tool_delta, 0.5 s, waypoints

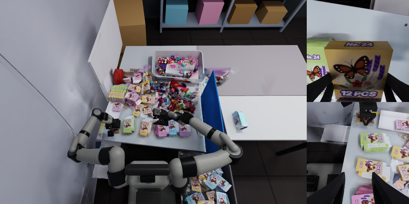R 1 999 433, -76 65 0, 0 -1 100, 37. L -314 1210 467, 9 99 -5, -100 9 -4, 64. Camera 1300, -1 86 50, 100 1 0

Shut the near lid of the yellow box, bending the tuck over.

R500501500500500500499 L502528560490492510489
